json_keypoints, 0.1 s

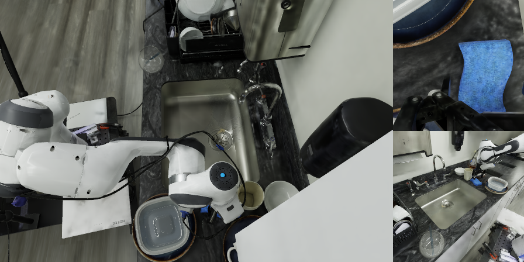R 549 -363 56, -2 0 -100, 43 90 -1, 87. Camera 464 -521 974, 8 44 -89, 98 -20 -1
{"arm": {"points": [551.5, -363.1, 175.9, 525.8, -411.4, 56.4, 572.2, -314.9, 55.4]}}

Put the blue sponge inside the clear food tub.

{"arm": {"points": [555.3, -362.1, 139.7, 531.0, -411.0, 20.1, 577.2, -314.4, 19.2]}}
